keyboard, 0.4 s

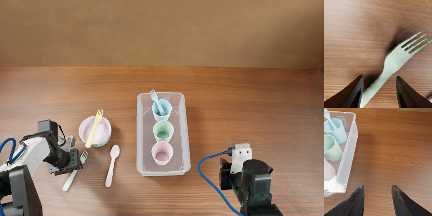R 220 743 220, -6 64 76, 100 0 8, 38. L -301 914 241, 18 98 -2, 96 -17 22, 43. Camera 933, 2 88 48, 100 -2 0

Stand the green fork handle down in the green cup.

L> w1 x43
